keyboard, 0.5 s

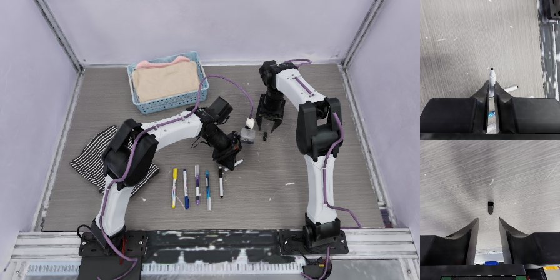R 188 899 558, 0 100 0, 97 0 -25, 39. L 60 886 401, 67 66 -34, -14 -34 -93, 8. Camera 949, -2 87 49, 100 2 0

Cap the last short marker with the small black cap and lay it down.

L> a7 r16 s15 k17 q8 j8 x8
